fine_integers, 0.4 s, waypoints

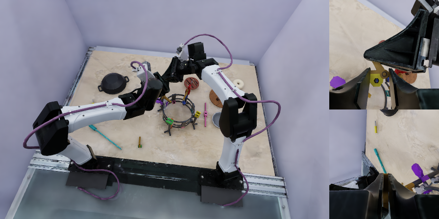R 397 10 212, 18 84 -52, 17 -54 -82, 8. L 358 4 226, 94 -13 -30, 7 -81 58, 31. Camera -118 -37 864, 47 3 -88, 10 -99 2
39684,1047,21213,-21264,-716,-2966,774,35811,444,22620,21461,5698,14945,3072

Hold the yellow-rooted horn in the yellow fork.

39705,1028,21214,-21281,-704,-2983,0,35239,827,22932,21508,5774,14963,4630
